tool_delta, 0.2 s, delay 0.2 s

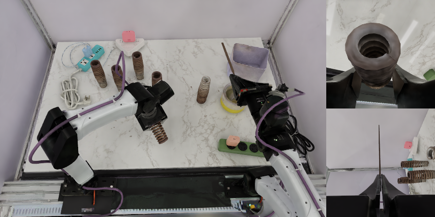R 233 634 477, -16 2 99, 0 100 -2, 3. L -39 818 399, 1 95 30, 88 -15 45, 47. Camera 936, -1 87 49, 100 1 0

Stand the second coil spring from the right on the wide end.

R500500500500500500497 L533596468481564526455
